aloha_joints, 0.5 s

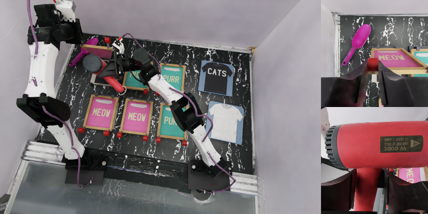R joints 39 147 121 36 -60 82, 372 214 228, -18 98 8, 30 13 -95, 54. L joints 6 125 131 -47 9 7, 563 347 232, 76 -6 -65, -8 -100 0, 20. Camera 38 -43 856, 30 0 -95, 4 -100 1
[0.113, 2.179, 2.286, -0.817, 0.152, 0.130, 0.23, 0.686, 2.564, 2.116, 0.632, -1.045, 1.431, 0.62]

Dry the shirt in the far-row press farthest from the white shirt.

[0.113, 2.179, 2.286, -0.817, 0.152, 0.130, 0.20, 0.741, 2.560, 2.109, 0.644, -0.938, 1.344, 0.40]
